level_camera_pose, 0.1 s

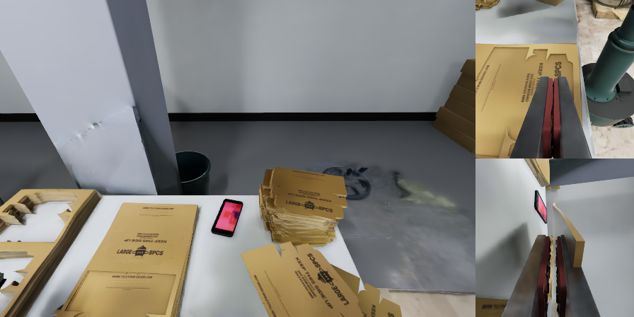R 107 556 139, -41 13 90, 5 -99 16, 3. L -400 487 152, 84 55 3, 3 0 -100, 0. Base. Camera 682, 0 58 81, 100 0 0
R527639285459513590505401516003 L400622288584555503503500400000 B500500500

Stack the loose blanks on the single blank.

R538643283475522594502403523000
